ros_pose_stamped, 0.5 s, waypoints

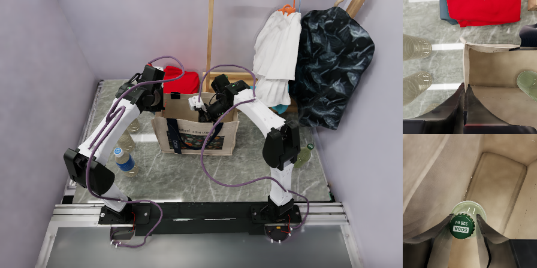R 311 1 182, -26 77 -58, 95 30 -4, 32. L 367 174 253, 64 1 -77, -2 -100 -3, 3. Camera -176 10 961, 51 -1 -86, -1 -100 1
right_pose: {position: {x: 0.3110, y: 0.0008, z: 0.1818}, orientation: {x: -0.533, y: -0.712, z: -0.257, w: 0.378}}
right_gripper: {position: 0.0320}
left_pose: {position: {x: 0.3666, y: 0.1736, z: 0.2532}, orientation: {x: -0.940, y: 0.014, z: -0.341, w: 0.012}}
left_gripper: {position: 0.0031}

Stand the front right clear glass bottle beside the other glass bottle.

right_pose: {position: {x: 0.3138, y: 0.0017, z: 0.1792}, orientation: {x: -0.530, y: -0.714, z: -0.260, w: 0.375}}
right_gripper: {position: 0.0000}
left_gripper: {position: 0.0000}
